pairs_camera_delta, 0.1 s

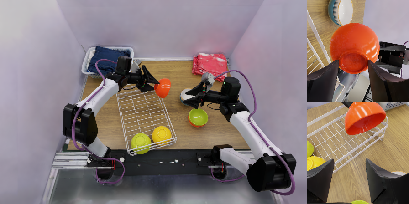R 168 -27 723, -93 -21 29, 35 -75 56, 56. L 6 -94 772, 84 -4 54, 45 -52 -72, 52. Camera 855, 0 -49 -87

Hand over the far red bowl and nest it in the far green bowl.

R: position x=-19 y=-20 z=-15 rotation rx=+8.0 ry=-11.9 rz=-1.3 grip=+1 | L: position x=+13 y=-10 z=-30 rotation rx=+4.6 ry=+15.5 rz=-6.3 grip=-12
